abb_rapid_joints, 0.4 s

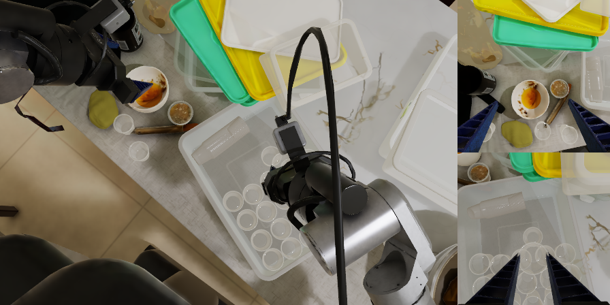R joints -45 -40 41 -120 -51 81 -80, 362 -21 112, 28 45 -85, 85 -53 0, 40. L joints -3 38 25 -138 53 101 86, 345 312 178, 55 -16 -82, -27 -96 1, 103. Camera 186 -15 821, 19 13 -97, 57 -82 0
T_ROB_R: MoveAbsJ [-45.0,-39.9,40.6,-120.3,-50.7,80.8,-79.9], vmax, fine, tool0;
T_ROB_R: g_MoveTo 40.0;
T_ROB_L: MoveAbsJ [-2.8,37.8,25.3,-138.4,53.0,100.6,86.2], vmax, fine, tool0;
T_ROB_L: g_MoveTo 103.4;

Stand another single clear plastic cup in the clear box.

T_ROB_R: MoveAbsJ [-51.0,-31.6,43.5,-109.5,-48.1,80.2,-80.6], vmax, fine, tool0;
T_ROB_R: g_MoveTo 37.7;
